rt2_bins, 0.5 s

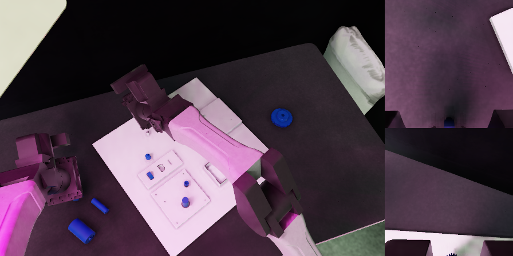R 577 11 46, 66 30 -69, 40 -92 -1, 13. L 420 234 25, 34 -1 -94, -5 -100 0, 30. Camera 144 8 757, 45 -15 -88, -31 -95 0

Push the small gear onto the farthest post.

0 128 128 128 128 128 128 255 128 128 128 128 128 128 151
